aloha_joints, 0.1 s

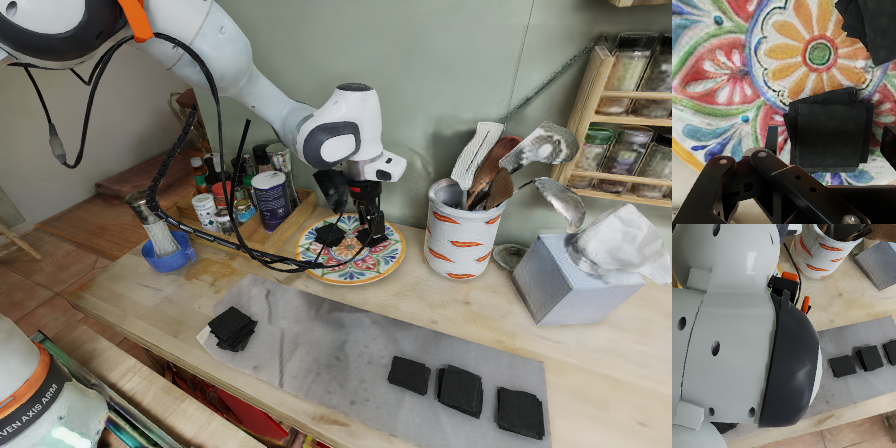R joints -8 34 -16 -105 14 143 11, 613 -260 32, 6 -4 -100, 69 72 1, 76. Camera 34 -536 524, 68 44 -58, 49 -87 -7
[-0.140, 0.597, -0.274, -1.829, 0.249, 2.487, 0.185, 0.86]

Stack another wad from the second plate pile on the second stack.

[-0.136, 0.611, -0.278, -1.811, 0.241, 2.481, 0.192, 0.86]
